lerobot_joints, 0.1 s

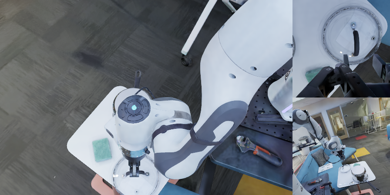R joints 53 36 -9 -121 22 159 3, 429 387 147, 2 6 -100, -36 93 5, 45. Camera 313 594 974, 17 -47 -87, -94 -34 0
{"j1.pos": 52.7, "j2.pos": 36.1, "j3.pos": -9.0, "j4.pos": -121.0, "j5.pos": 21.9, "j6.pos": 158.6, "j7.pos": 3.0, "grip.pos": 50}

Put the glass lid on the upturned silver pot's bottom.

{"j1.pos": 55.2, "j2.pos": 38.2, "j3.pos": -11.1, "j4.pos": -118.0, "j5.pos": 19.6, "j6.pos": 154.8, "j7.pos": 5.9, "grip.pos": 49}
